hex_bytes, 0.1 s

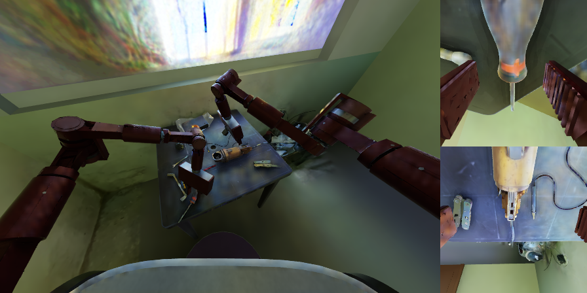R 75 478 501, 30 94 16, -40 -3 92, 92. L -143 612 229, -19 93 -31, 87 2 -49, 48. Base. Camera 663, -2 74 67, 100 2 0

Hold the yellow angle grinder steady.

8008008008008008000007ED8017BB8008008007A2800800800
